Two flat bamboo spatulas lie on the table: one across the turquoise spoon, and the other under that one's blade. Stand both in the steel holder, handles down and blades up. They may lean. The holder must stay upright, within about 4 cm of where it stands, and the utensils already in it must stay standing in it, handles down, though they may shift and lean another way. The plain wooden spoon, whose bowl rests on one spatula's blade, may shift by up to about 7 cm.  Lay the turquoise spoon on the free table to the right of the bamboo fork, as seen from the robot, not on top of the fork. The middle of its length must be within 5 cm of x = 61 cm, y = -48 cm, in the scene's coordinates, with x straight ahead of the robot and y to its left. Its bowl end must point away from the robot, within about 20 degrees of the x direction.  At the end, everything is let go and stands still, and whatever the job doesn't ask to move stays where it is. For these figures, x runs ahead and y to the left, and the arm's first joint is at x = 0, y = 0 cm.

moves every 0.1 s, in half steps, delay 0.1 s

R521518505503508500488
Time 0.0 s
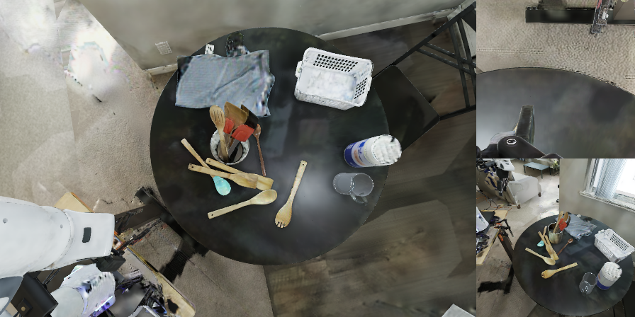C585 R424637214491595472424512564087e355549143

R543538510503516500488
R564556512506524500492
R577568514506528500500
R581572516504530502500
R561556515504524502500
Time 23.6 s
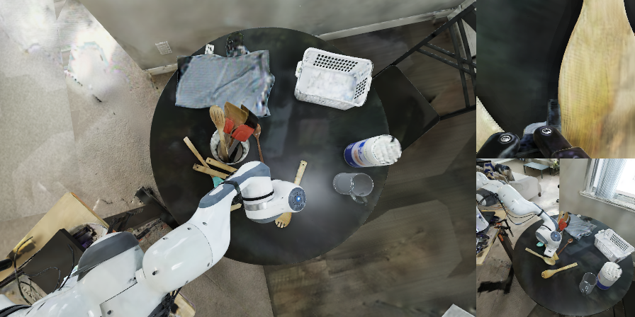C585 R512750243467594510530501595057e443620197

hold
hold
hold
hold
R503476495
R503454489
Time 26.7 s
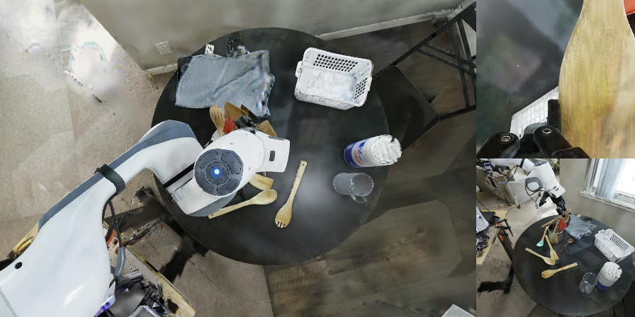C585 R515661283528590533438490578057e411565191

R483460553513474478490
R485464543513478478490
R489468536511480477490
R490470533510480478490
R488476529510482481490
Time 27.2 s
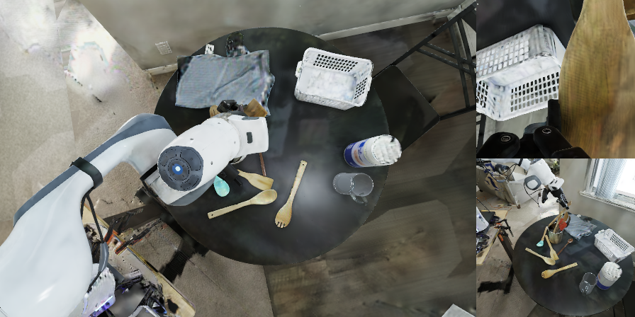C585 R509654295535582546424496565057e408563190

R493478522509486484490
R499480517508488485490
R504482510505492488490
R508486506505494490490
R510486505503494492490
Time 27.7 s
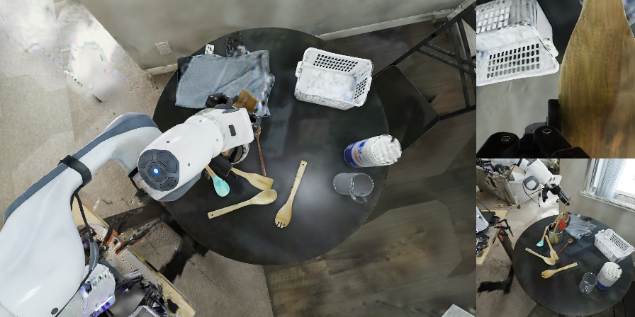C585 R505651300539576552418502558057e407562190

R510488505503494492490
R508488506505494490490
R510488505505496490490
R514490501503498495490
R519492497
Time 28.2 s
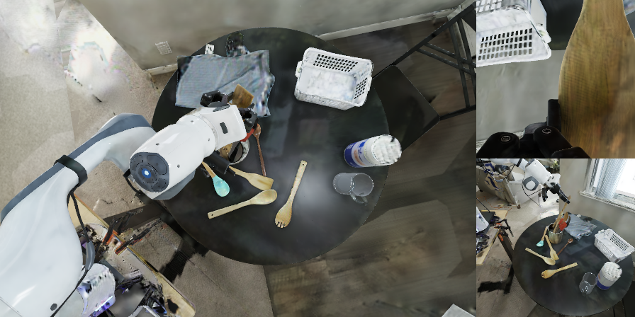C585 R502650303541572556416506554057e407562190

R522492494
R522492494
R522492494
R520494496
R516494500
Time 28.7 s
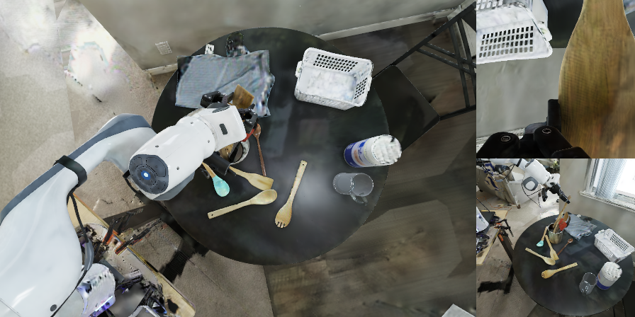C585 R503649302541572556416507554057e407562190

R510496505
R505498509
R502502509
R501504507
R500508506
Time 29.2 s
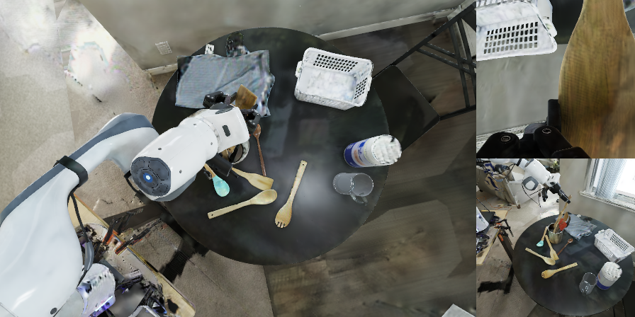C585 R504648302542571556416507554057e407562189

R501508504
R501508504
R501506504
hold
hold
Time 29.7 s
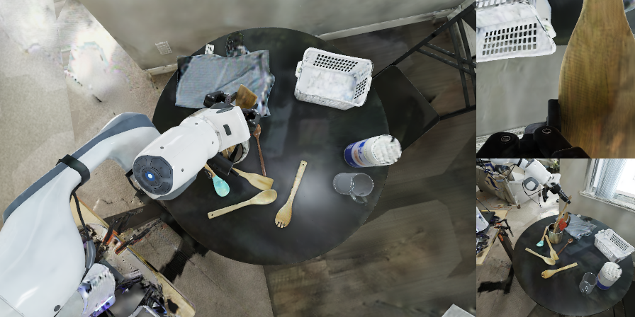C585 R505649302542572556416506554057e408562190

hold
hold
hold
hold
hold
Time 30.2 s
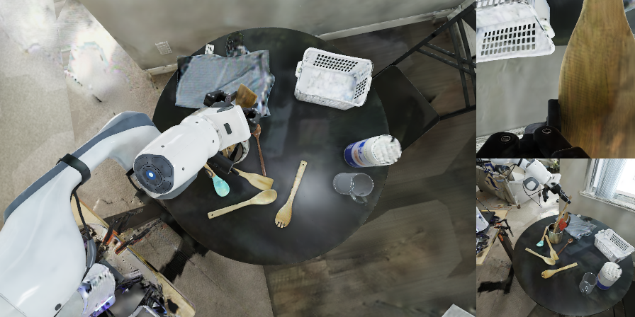C585 R505649303541572556416506554057e408562190

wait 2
R498520491501500499490
R494542487503498497490
R491568481504496496490
R490586477507496493490
R493580477507496493490
R492580475510496494490
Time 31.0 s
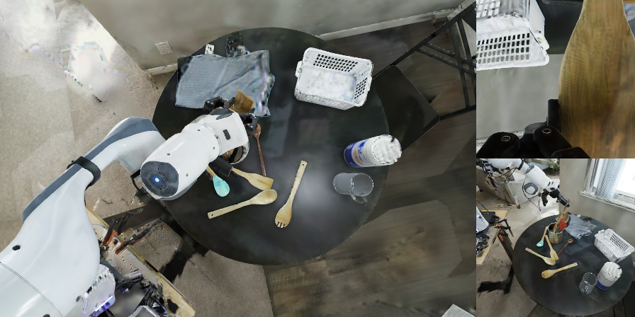C585 R503658301540572557415506552057e412565190

R490574477510496494490
R490564480509496492490
R491558481509496492490
R491546487509496492490
R491536490509496492490
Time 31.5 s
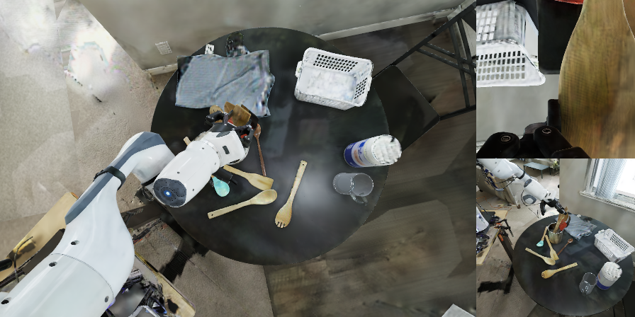C585 R502673297540569560414506550057e421571188

R492526491507496493490
R493516493507498493490
R493508493506498495490
R492506494506498495490
R492506494506498495490
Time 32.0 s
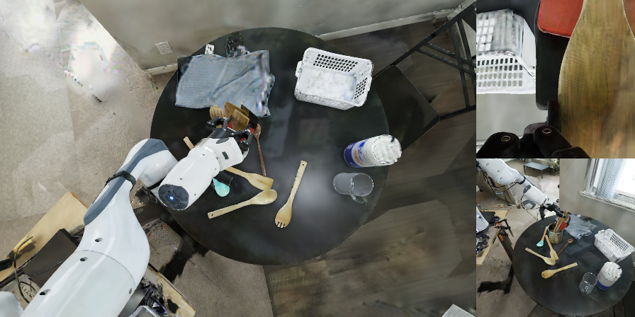C585 R501680296540568561413506549057e426575187

R492508494506498495490
R492508494507498493490
R492506494507498496490
R490500495507498496490
R492494497507498496490
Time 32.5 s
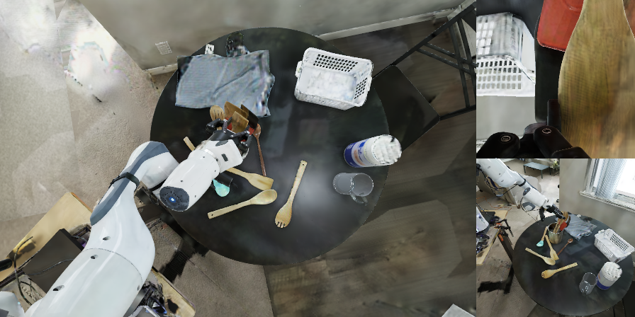C585 R501683295540567562413507549057e428577187

R490490498507498496490
R492490499507500496490
R492490499506500498490
R493492498
R496492498
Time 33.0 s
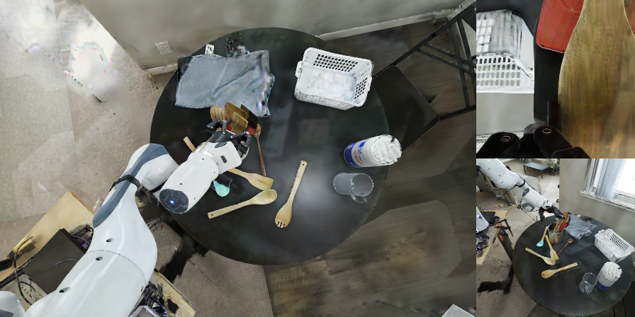C585 R500683295540566563413507548057e429577186

R497494500
hold
hold
hold
hold
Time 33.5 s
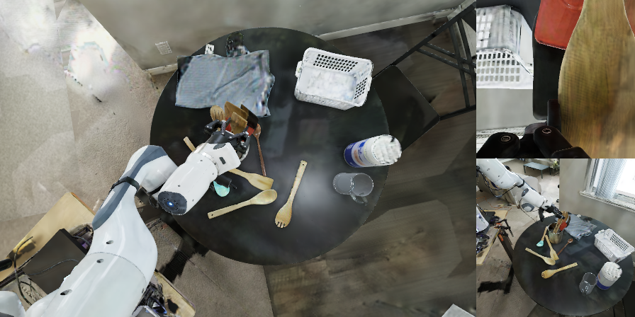C585 R500682295541565564413507548057e429577186

hold
R500500500500500500515
R500500500500500500515
R500500500499500499515
R500500500499500499508
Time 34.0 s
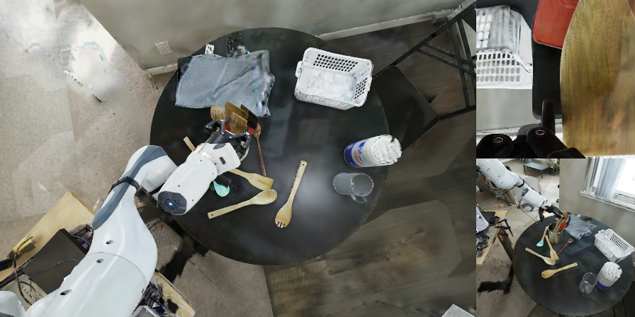C585 R500682295541565564413506549067e429577186

hold
hold
hold
hold
R503502497
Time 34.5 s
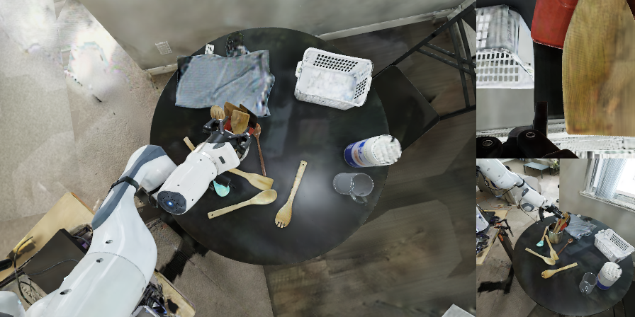C585 R499682295540565565413506549071e429577186

R504500496
R503500497
R491478481
R481456466
R459448448499506511500
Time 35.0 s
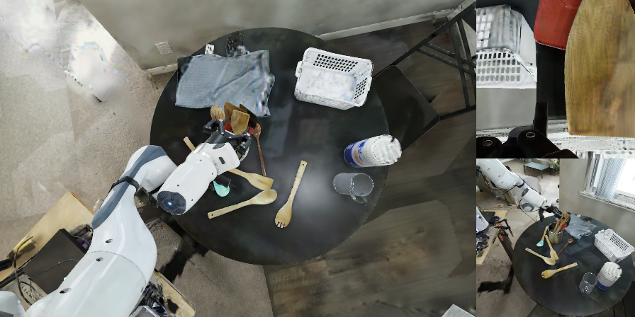C585 R500681295541565564413507549071e428576186

R439444434499514523500
R444460443497512521500
R438484451494518529500
R434504459494524538500
R431516468493530546500
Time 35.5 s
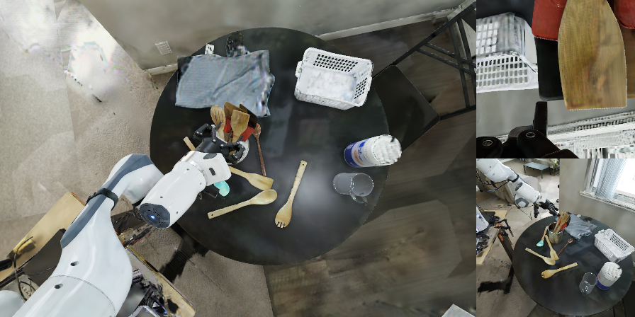C585 R493674287541567562417499556071e421567181

R429520475493534546500
R432520480493536546500
R433522482493538544500
R434522483493540544500
R437524484492540542500
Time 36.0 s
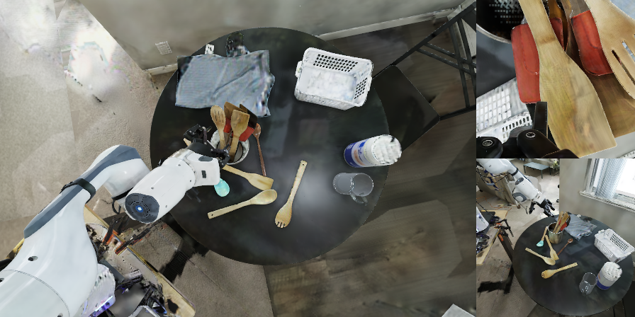C585 R484679283534579551434481572071e410562185

R436528485492540542500
R436530485492542542500
R434534486491542541500
R434538483489544539500
R433540485488542538500
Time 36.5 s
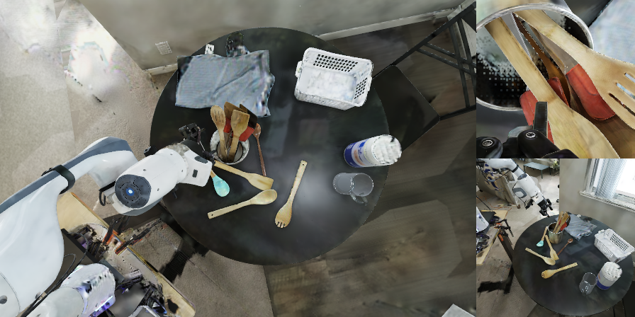C585 R475684281527587540461472588071e398559192

R434542483487542536500
R436542482485542535500
R439542482484544533500
R440542484483544532500
R441544485481544530500
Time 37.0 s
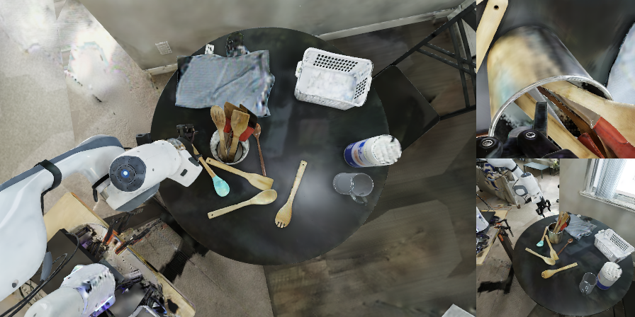C585 R465689279519594529494472596071e392558195

R444548488480544529500
R448552490479546527500
R455558492479546524500
R459566493477546523500
R463574495478548520500
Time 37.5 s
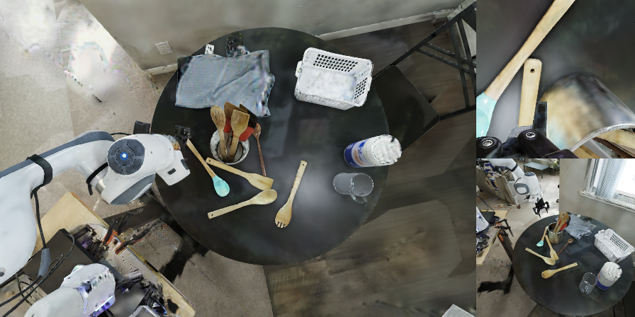C585 R455695276510598517527481594071e389559198

R466582495476548518500
R470594497478548517500
R475602498479550516500
R484612503484546515500
R494620505487542512500
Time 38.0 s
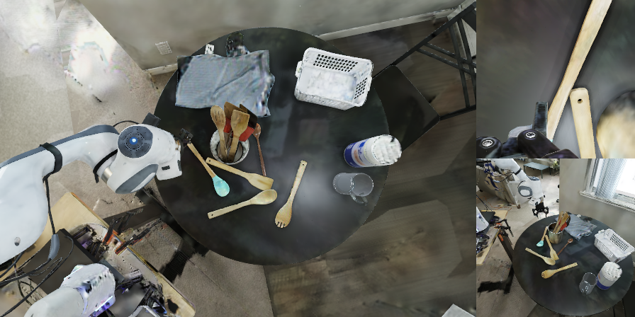C585 R450707275504600506556493582071e389565206

R499620508490536509500
R502616511491530508500
R502606514495526507500
R502594517497520505500
R502582517500516506500
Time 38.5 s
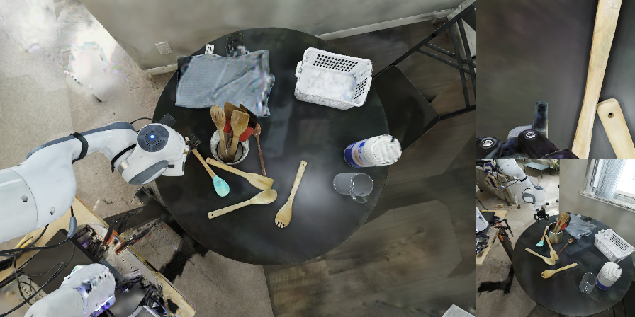C585 R451723274502600500573499569071e391575217

R499568514500512506500
R498560513500510506500
R497554511500508506500
R494550511501508504500
R494550511502508506500
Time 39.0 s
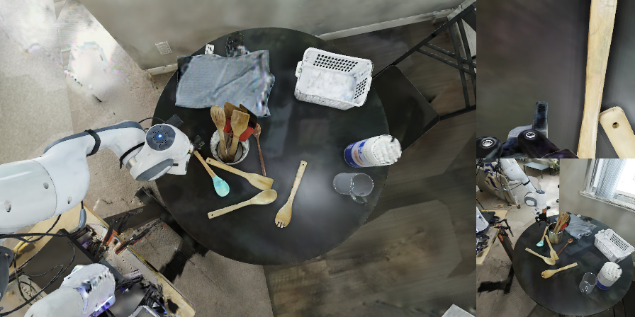C585 R453730275502600499577499564071e392581221

R492550509501508507500
R491550508501508507500
R491548508500506506500
R490542509500504506500
R488538508500502506500
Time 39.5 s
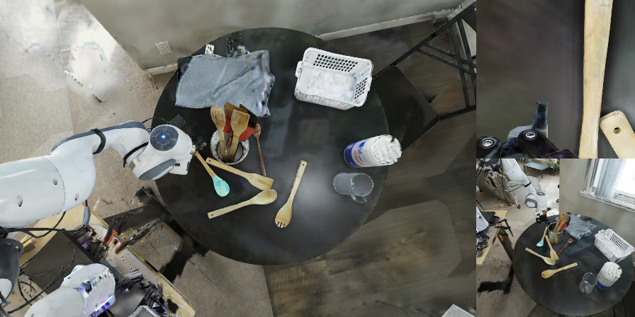C585 R453733275502600499579499561071e393583223

R488534508501502507500
R487530506501502507500
R486530505501502507500
R486530505501502507500
R488528505
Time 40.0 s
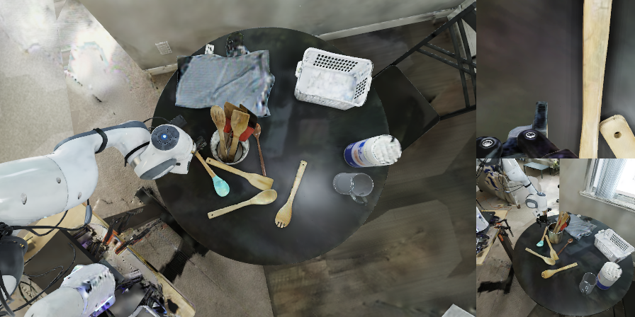C585 R453735276501600500580499560071e394584223

R494520502
R497510503
hold
R499496501
R500494500
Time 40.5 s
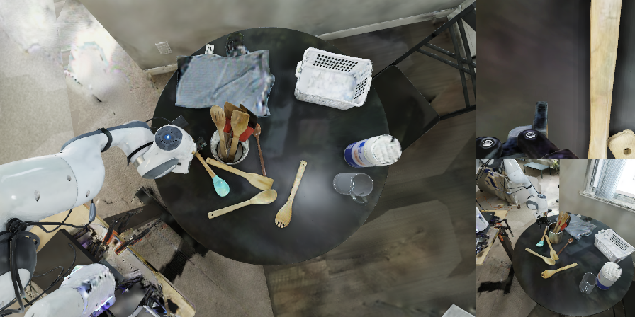C585 R452738276499600500581501559071e396587224

R499494499
R497496497
R497496497
R497496497
R497496497
R497496497
R497496497
R497496497
R497496497
R497496497
R497496497
R499496496
R499498496
R499498496
hold
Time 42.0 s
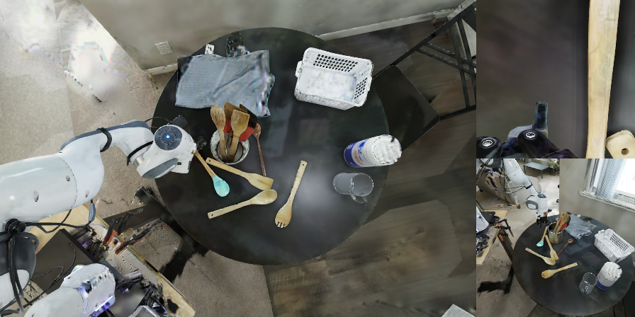C585 R452738276499600500580501560071e396586224

hold
hold
hold
hold
R503516500500500500473
R504534502500500500473
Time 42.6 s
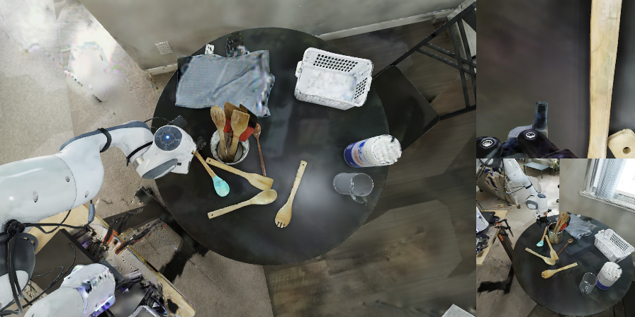C585 R452738276499600500580501560069e396586224

R507546502499500499477
R508556503499500499488
R511558509
R513554515
R514546519
